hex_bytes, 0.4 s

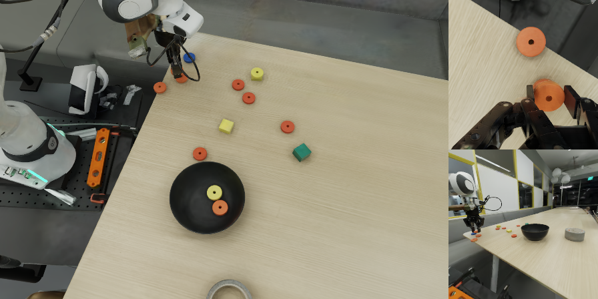R -139 685 613, -2 100 -2, -27 1 96, 36. Camera 731, 0 89 46, 100 0 0

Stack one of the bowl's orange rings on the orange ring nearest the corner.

7FF802828800800800FFD
